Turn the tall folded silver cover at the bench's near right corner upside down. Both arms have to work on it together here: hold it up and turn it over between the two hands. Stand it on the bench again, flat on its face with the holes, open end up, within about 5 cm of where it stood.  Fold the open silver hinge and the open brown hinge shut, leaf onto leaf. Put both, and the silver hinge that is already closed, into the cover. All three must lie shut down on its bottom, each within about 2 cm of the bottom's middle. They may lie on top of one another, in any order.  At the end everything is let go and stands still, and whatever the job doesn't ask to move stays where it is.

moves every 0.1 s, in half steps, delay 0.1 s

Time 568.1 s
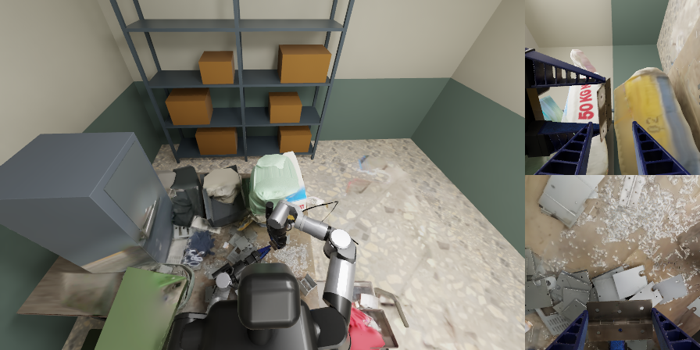C546 R519761367492600494558499419057e574689332 L513763364583500556500600500039e438760258

R495486503465504556500
R494490498472504539500
R492496497482504523500
R484504492492502512500
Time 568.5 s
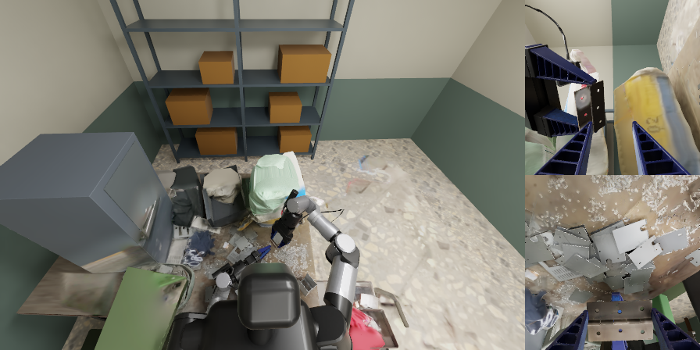C546 R517758367464590475557500418057e578695331 L513763364583500556500600500039e438760258

R484512491
R485514489
R490516492
R489516490
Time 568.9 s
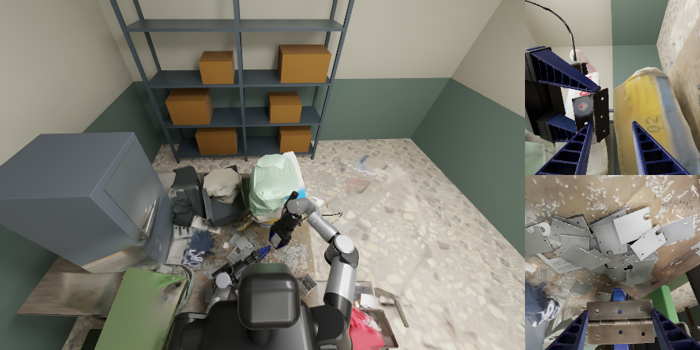C546 R515761365462589474556500417057e578697331 L513763364583500556500600500039e438760258

R487514489
R485512489
R485512489
R485510489
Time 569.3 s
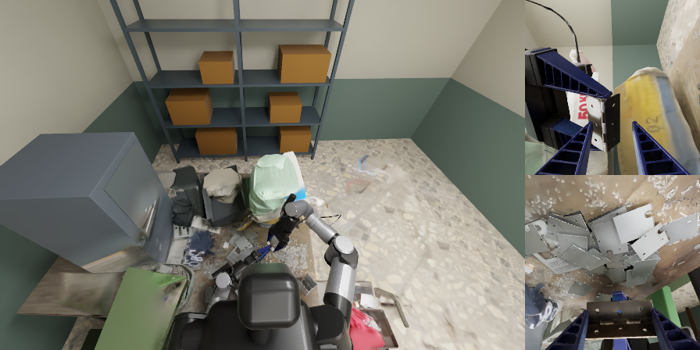C546 R512764363462589475556500417057e578699331 L513763364583500556500600500039e438760258

R484510486
R490506492
R497504497
hold
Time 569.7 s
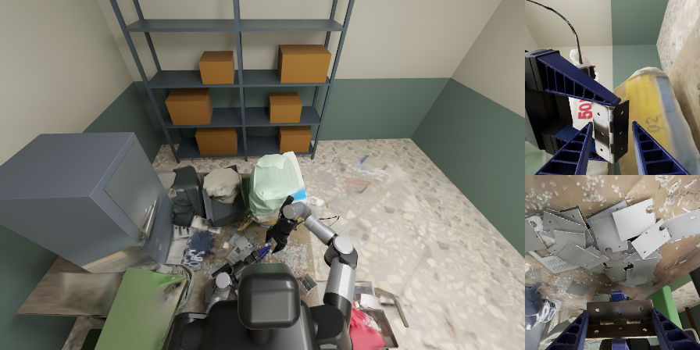C546 R510765362462589474556500417057e578699331 L513763364583500556500600500039e438760258

hold
hold
L500500500500500500462
L500500500500500500461
R500500500500498500508 L500500500500500500471
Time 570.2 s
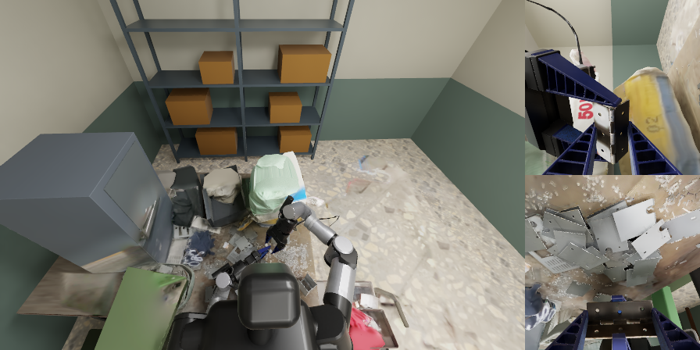C546 R510765362462589474556500417058e577699331 L513763364583500556500600500029e438760258

L500500500500500500472
L500500500500500500473
L500500500500500500489
L500500500500500500495
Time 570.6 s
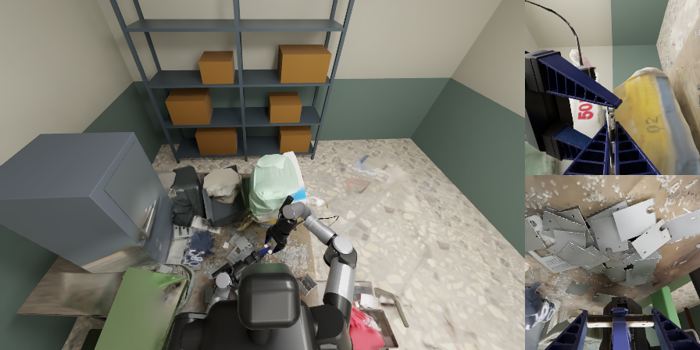C546 R510765362462589474557500418058e577700331 L513763364583500556500600500006e438760258

L500500500500500500495
L500500500500500500495
R502500501500500500490 L500500500500500500534
L500500500500500500534
L500500500500498500525
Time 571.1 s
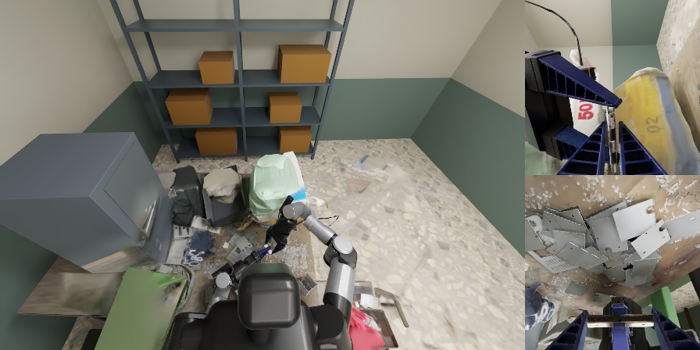C546 R510765362462589474557500418058e577700331 L513763364583500556500600500033e438760258

L500500500500498500506
hold
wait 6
R519500513
R538500525
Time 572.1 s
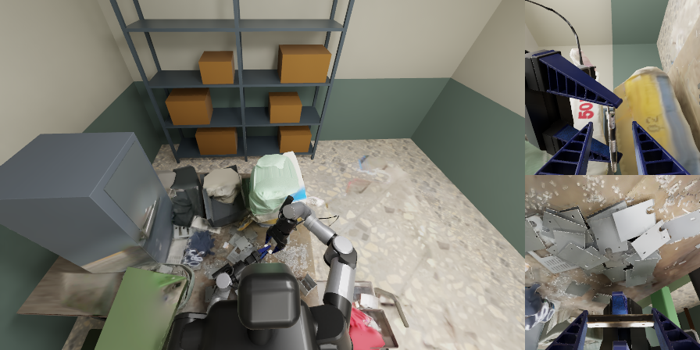C546 R512765362462589474557500418058e577699331 L513763364582500557500600500038e438760257

R552502528501502496490
R555502525500502494490
R566516492499498483490
R571530462501496473490
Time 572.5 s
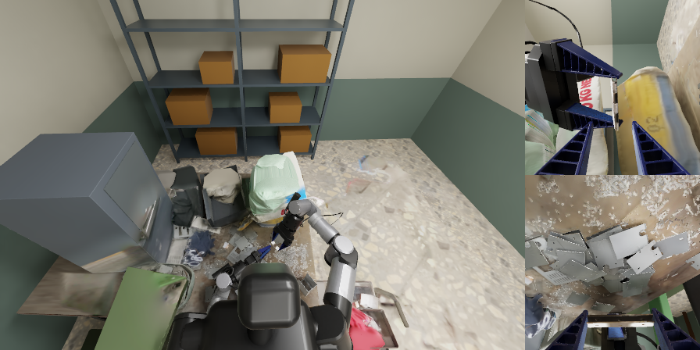C546 R524767366468591475557497418058e580698330 L513763364582500557500600500038e439760257

R581542432500492462490
R590548418500490456490
R594548413499488453490
R594548413498488455490
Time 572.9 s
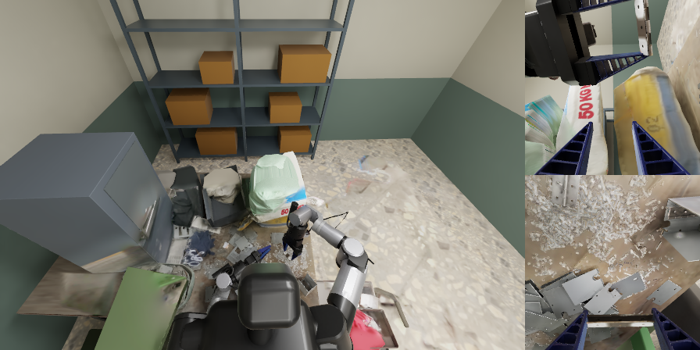C546 R542776352498597474557480420058e588696326 L513763364582500557500600500038e439760257

R579542425498490461490
R570536435499492466490
R549524455499494477490
R532516468499496485490
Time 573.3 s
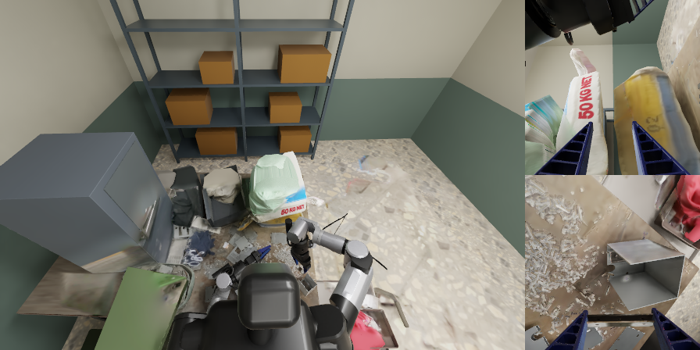C546 R557783339522594474554466423058e592696323 L513763364582500557500600500038e439760257

R515506486500498494490
R504502493
hold
hold
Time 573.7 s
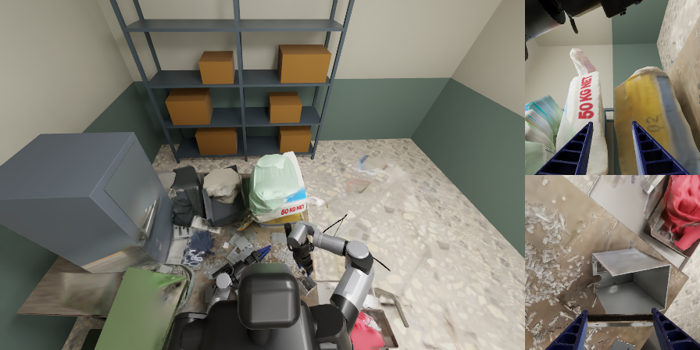C546 R558784337525593475554465424058e593697323 L513763364582500557500600500038e439760257

hold
R501520492
R502538486497502503490
R504558476494504504490
R506568475496504505490
R507566473496502505490
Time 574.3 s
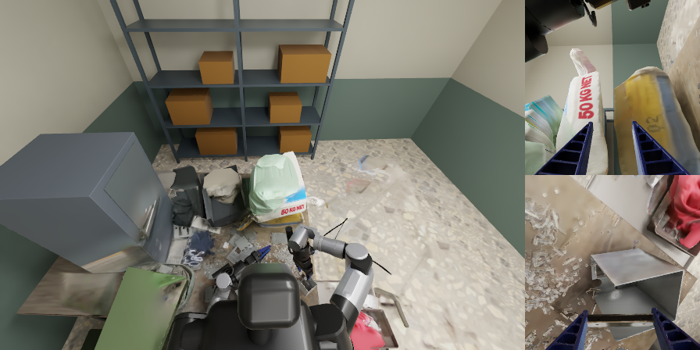C546 R559792335523594473554465423058e593700322 L513763364582500557500600500038e439760257

R508558475497502503490
R507550479
R508544482
R507536485
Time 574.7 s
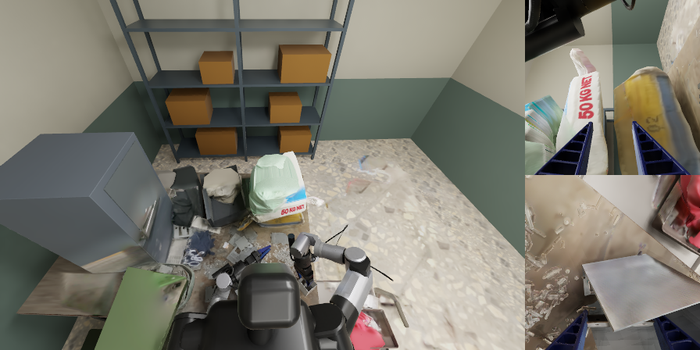C546 R561805330521594471554465423058e594706320 L513763364582500557500600500038e439760257

R506530487
R501516496498502499514
R496504505498502499509
R496498505500500500505
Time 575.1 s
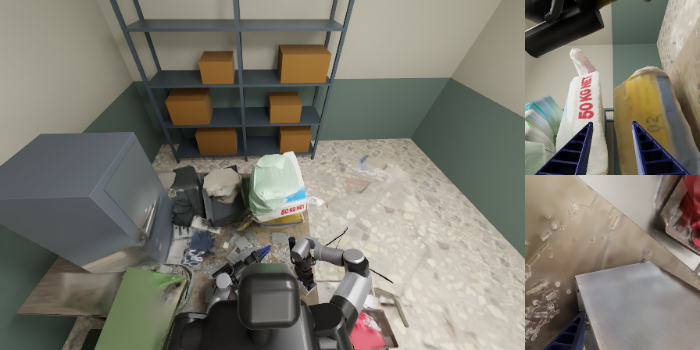C546 R561809329521593470553464423067e594708319 L513763364582500557500600500038e439760257

R497498503
hold
hold
hold
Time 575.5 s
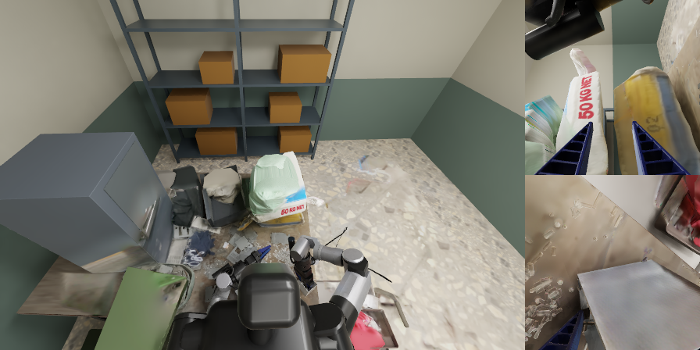C546 R561808329521593470553464423066e593708320 L513763364582500557500600500038e439760257

R494480513
R491460522
R476450547
R465452562
R458460570
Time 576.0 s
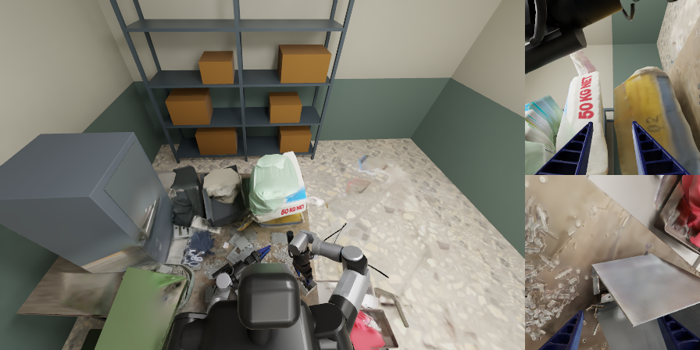C546 R557800337521593470553464424066e589706323 L513763364582500557500600500038e439760257

R460466569
R470478560505486504500
R479488552508472507500
R491500541513454511500
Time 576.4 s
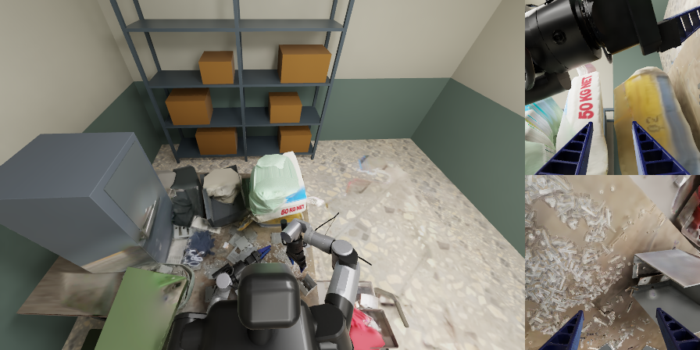C546 R551795349521595475562467429066e583704327 L513763364582500557500600500038e439760257

R493506540518440514500
R498510531520434515500
R499512527520432515500
R501514523518432514500
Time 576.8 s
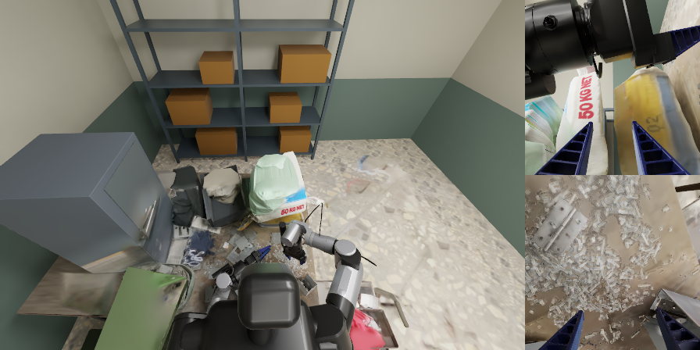C546 R550796358517599500591484462066e587702325 L513763364582500557500600500038e439760257

R498514525518434514500e544508470
R498516527519438513500e542514470
R495518528516440514500
R495520534515446513500
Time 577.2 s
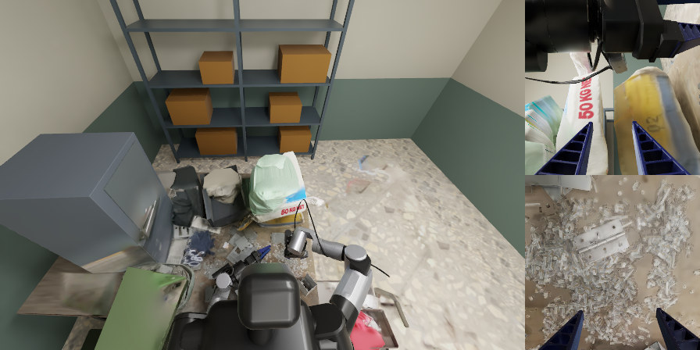C546 R549799364502598518600496508066e594703321 L513763364582500557500600500038e439760257

R498524539513454511500
R495534540509472505500
R494540544503488503500
R487534538
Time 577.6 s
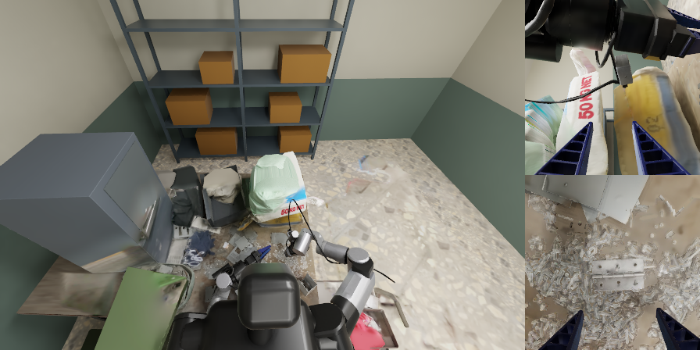C546 R548804372492597524595500530066e595705319 L513763364582500557500600500038e439760257

R494528532
R497516516
R501504504
hold
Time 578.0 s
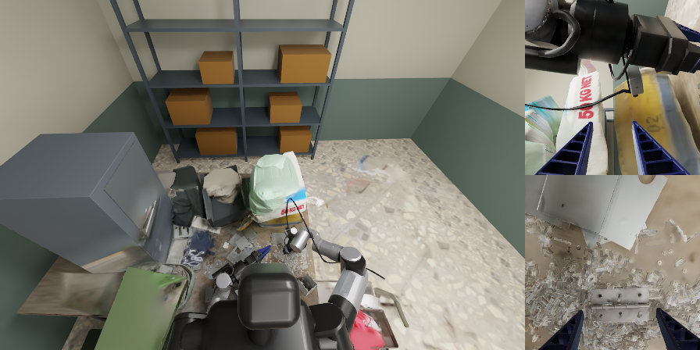C546 R547809377492597524595500531066e591709321 L513763364582500557500600500038e439760257

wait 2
R500506500
R499510502
R499512504
R499510502
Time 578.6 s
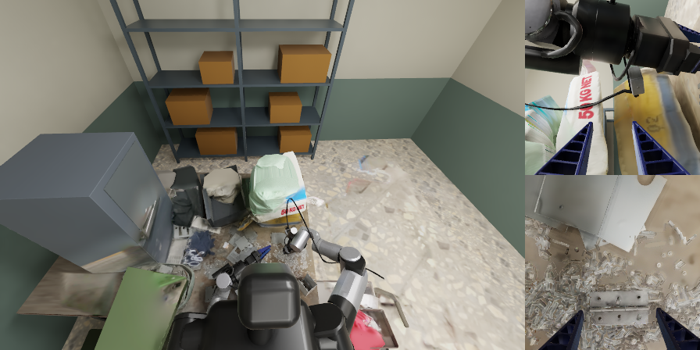C546 R547810378492597524595500531066e590709322 L513763364582500557500600500038e439760257

R500512500
R499514497
R499514497
R501510498
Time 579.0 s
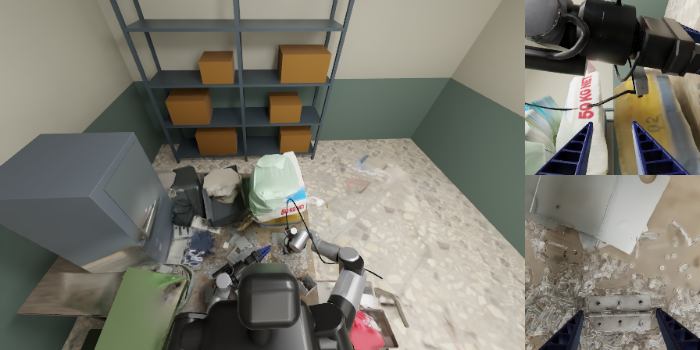C546 R547812378492597524595501531066e589710322 L513763364582500557500600500038e439760257

R501508498
R501506498
R500506500
R500506500
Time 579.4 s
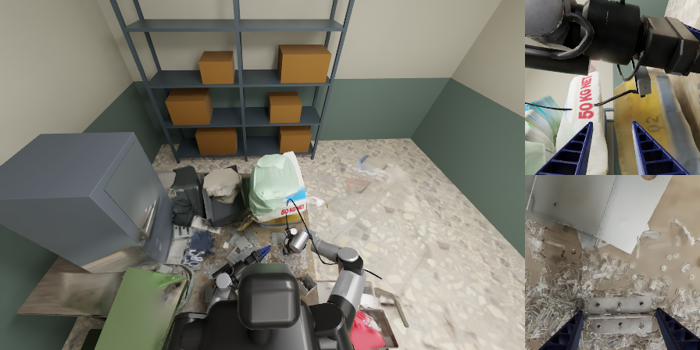C546 R547813378492597524595501531066e589711322 L513763364582500557500600500038e439760257

R501508498
R501508498
R500500500
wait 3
R500504500500500500479
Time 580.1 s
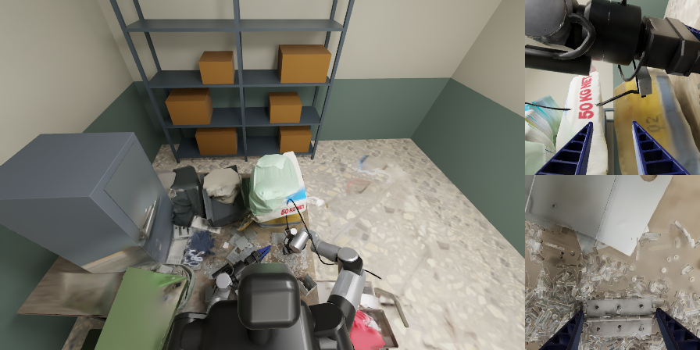C546 R547813378491597524595501531066e589711322 L513763364582500557500600500038e439760257

R500506500500500500479
R500504500500500500488
R499504497500500500489
R499504497500500500489
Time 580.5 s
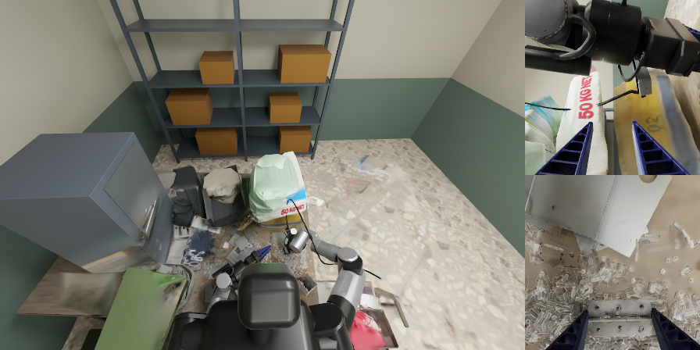C546 R547813378492596525595500531057e589710322 L513763364582500557500600500038e439760257

R499504497
R499504497
R501504498
R501504496
R499504496
R502482494500500500508
R503460492
R496436494493510502500
R485426495487520506500
R473416499478538510500
